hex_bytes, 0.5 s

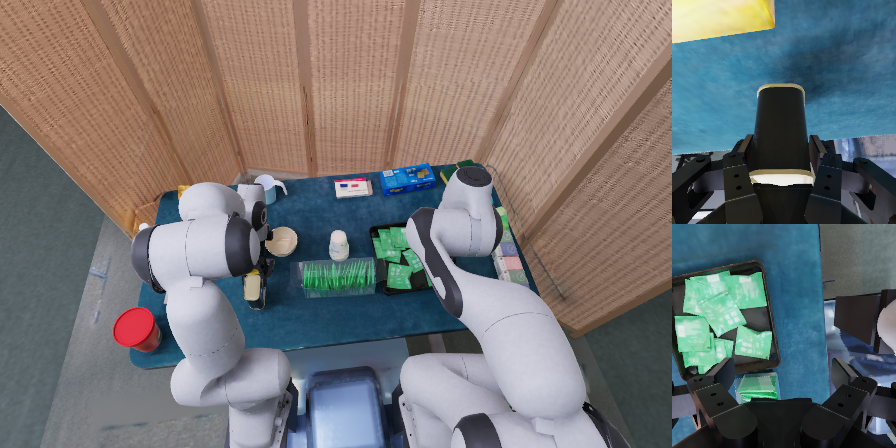R 263 898 470, 0 100 -2, -1 -2 -100, 85. L -288 1117 491, -5 77 -64, 100 -1 -9, 48. Camera 1215, -2 84 54, 100 2 0

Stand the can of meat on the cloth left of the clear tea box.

8008008008008008000028697F68927FB7F47F9E6F
